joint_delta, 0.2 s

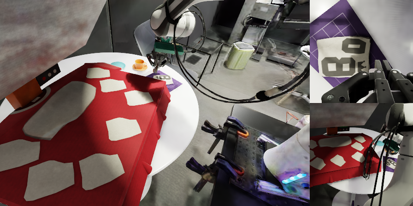R joints -15 37 -6 -101 18 141 18, 640 -217 79, 11 10 -99, 77 63 15, 4. Camera 327 446 526, 29 -67 -69, -87 -48 10

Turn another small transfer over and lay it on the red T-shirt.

R485554516529524534485514
